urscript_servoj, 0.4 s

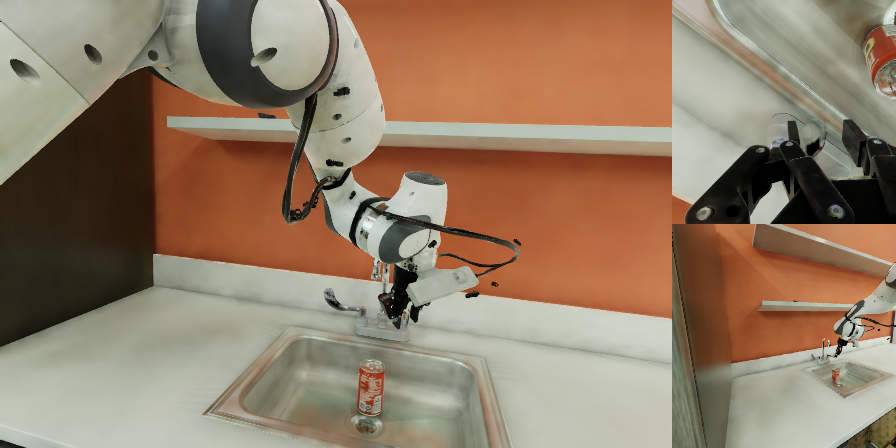R joints -42 42 19 -95 5 154 -78, 702 -306 196, 39 6 -92, -63 75 -22, 38. Camera -78 -356 519, 95 27 -15, 28 -96 5
servoj([-0.7321, 0.7245, 0.3243, -1.6578, 0.0851, 2.6871, -1.3605])
rq_move(140)

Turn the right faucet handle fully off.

servoj([-0.7165, 0.8251, 0.2783, -1.4589, 0.0069, 2.6559, -1.4941])
rq_move(96)
